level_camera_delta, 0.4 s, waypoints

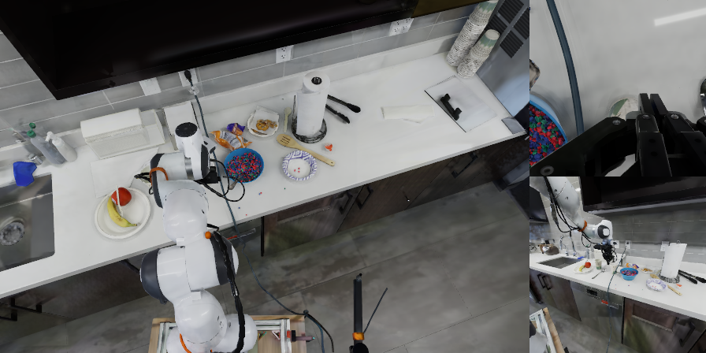R -247 1217 625, -1 100 -1, -100 -1 -9, 5. Camera 1360, 0 88 47, 100 0 0

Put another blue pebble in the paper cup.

R494497566501500500495
